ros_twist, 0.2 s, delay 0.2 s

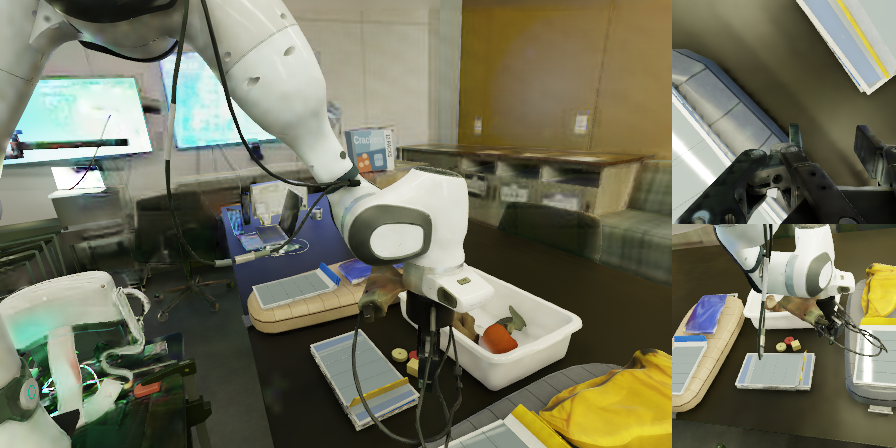R 590 -74 127, -3 2 -100, 61 79 -1, 45. Camera 299 -452 546, 34 89 -29, 92 -38 -7

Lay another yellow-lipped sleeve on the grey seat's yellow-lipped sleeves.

twist: {linear: {x: -0.060, y: 0.112, z: -0.064}, angular: {x: 0.00, y: 0.01, z: 0.71}}
gripper: {position: 0.046}
